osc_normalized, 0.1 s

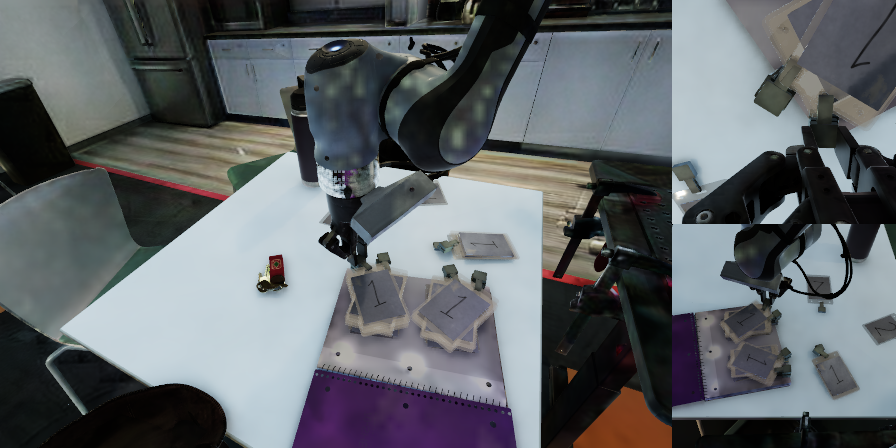R 576 142 58, 0 -12 -99, 42 90 -11, 20. Camera 403 541 467, 37 -70 -61, -91 -42 -7

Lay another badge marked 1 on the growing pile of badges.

[-0.001, -0.004, 0.027, 0.000, 0.000, 0.000, 1.00]
